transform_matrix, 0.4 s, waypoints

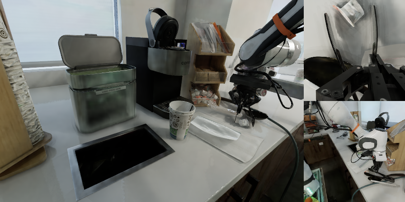R 525 -202 34, 0 0 -100, 97 26 0, 5. Camera 265 497 340, 74 -53 -41, -57 -82 5
matrix: -0.258 0.966 -0.002 0.525 0.966 0.258 0.000 -0.202 0.000 -0.002 -1.000 0.034; gripper: 0.005

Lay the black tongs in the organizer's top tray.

matrix: -0.424 0.895 0.138 0.518 0.889 0.441 -0.127 -0.168 -0.174 0.069 -0.982 0.180; gripper: 0.000
